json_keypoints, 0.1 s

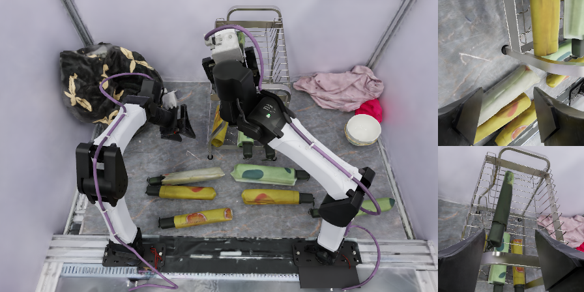R 379 -21 460, 100 -2 -9, 1 -96 27, 62. L 380 149 137, 23 -59 -77, -19 -81 56, 63. Camera -158 12 962, 51 2 -86, 0 -100 -2
{"right": {"points": [259.1, -19.6, 470.8, 378.3, 18.2, 449.3, 379.0, -61.1, 471.5]}, "left": {"points": [353.3, 220.0, 229.7, 372.5, 115.5, 160.2, 388.3, 182.3, 113.6]}}

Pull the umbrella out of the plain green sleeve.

{"right": {"points": [227.1, -43.9, 485.1, 348.7, -15.0, 463.0, 343.0, -95.5, 481.9]}, "left": {"points": [327.4, 218.9, 218.7, 343.2, 109.4, 156.3, 371.9, 172.1, 109.4]}}
